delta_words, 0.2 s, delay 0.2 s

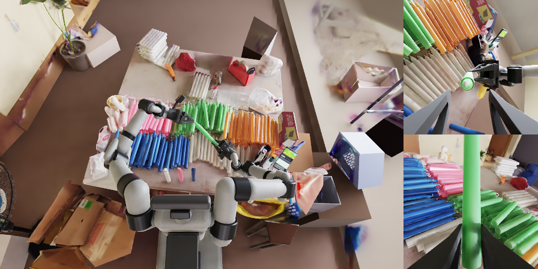R 96 1181 595, -70 18 69, 65 -23 72, 22. L -38 1056 661, 87 50 -1, 40 -70 -60, 46. Camera 1376, 2 88 48, 100 -2 0

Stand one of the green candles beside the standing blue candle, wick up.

R right 2 down 3 near 5 tipaway 2 ccw 1 close 10 L left 2 away 2 tipaway 0 open 1
